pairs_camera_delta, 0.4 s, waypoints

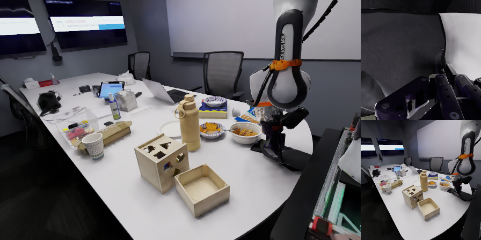R 379 149 676, 29 94 16, -76 33 -56, 9. Camera 495, -10 -90 -43

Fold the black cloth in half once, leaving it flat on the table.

position x=-2 y=-5 z=+7 rotation rx=+1.1 ry=+0.6 rz=-0.4 grip=-9
